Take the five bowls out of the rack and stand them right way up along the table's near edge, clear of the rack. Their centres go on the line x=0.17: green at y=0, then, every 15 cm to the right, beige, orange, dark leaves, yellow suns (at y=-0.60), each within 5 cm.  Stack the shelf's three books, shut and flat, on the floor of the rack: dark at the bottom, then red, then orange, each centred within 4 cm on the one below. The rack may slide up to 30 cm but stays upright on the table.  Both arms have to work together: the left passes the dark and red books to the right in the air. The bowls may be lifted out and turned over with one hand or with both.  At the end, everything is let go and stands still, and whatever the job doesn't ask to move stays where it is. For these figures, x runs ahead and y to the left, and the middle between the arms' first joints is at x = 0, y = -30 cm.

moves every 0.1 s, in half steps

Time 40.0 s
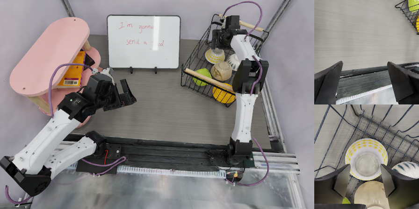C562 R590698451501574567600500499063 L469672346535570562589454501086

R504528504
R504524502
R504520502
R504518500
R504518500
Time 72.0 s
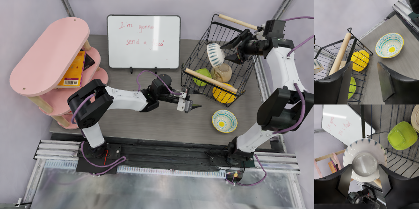C562 R577655401452559565553578468054 L551670347599506485485561422046

R418390436538474540490 L468428538482482465500
R416398429536472540490 L462426542482482463505
R420400428536470540490 L462424542482482463505
R426406428536470538490 L460426542484482465500
R441408443534474530490 L472442534488486473500
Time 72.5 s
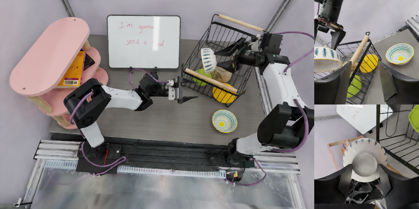C562 R567653390438546564539588474054 L545661353599489493500554416051

R447408449533476526490 L475448527489488475500
R451412455533478524490 L477456525491488478500
R453420451531478522490 L475462527489488481500
R455422452531478520490 L478468529491486482500
R462420458531480518490 L479470527491486484500
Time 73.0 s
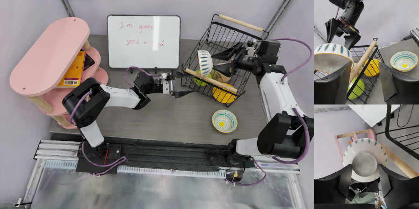C562 R561651384430535562529593479054 L541654357597478497508548413051

R466422462531480516490 L483474523493488484500
R468426462529482514490 L483476525493486486500
R468428462527482513490 L483478527493486486500
R468430460527482513490 L483482527493486488500
R470432462527482511490 L485484525493486488500
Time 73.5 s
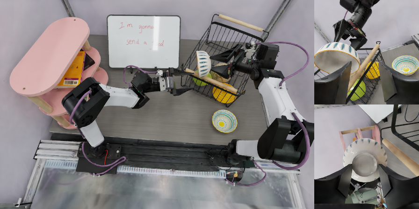C562 R559649381427530561524595482054 L539651358596473498511545411051

R474434467527484509490 L489488523493486490500
R478434471526484507490 L491492521496486492500
R481434475526486505490 L493494520496486494500
R483436475524486505490 L493496520496486494500
R483438475524486505490 L495496520496486496500
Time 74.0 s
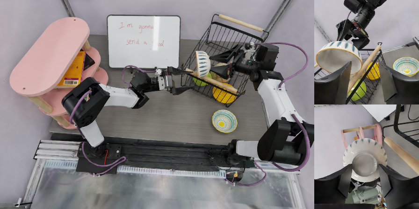C562 R558649380426528561522596483054 L538650359596471500513544411051

R483438475524486505490 L495496518498488496500
R485442477524486503490 L497496514498492496500
R487458483518490503490 L498498508
R494476494510494501490
R498490502
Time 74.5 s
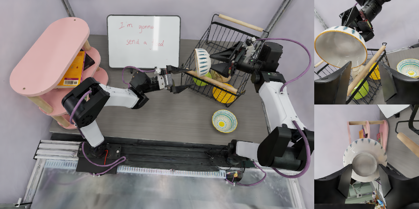C562 R555641377421520558521598495054 L538649361595469505519543411051

R502498506 L500504498
R504502508 L500506498
R504502508 L502506498
R504502508 L502504498
R502502508
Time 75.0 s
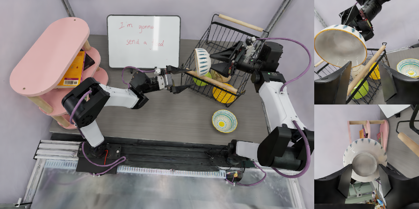C562 R555641377421519558520598496054 L538649361595469505519542411051

R502502506
R502504504
R502504504
R502504504
R502504504
R502502502
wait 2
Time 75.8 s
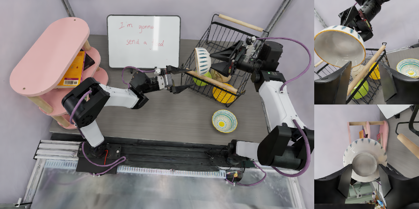C562 R555641377421520559521598495054 L538649361595469505519542411051

hold
hold
L518496503
L532492506500498502500
L545488510
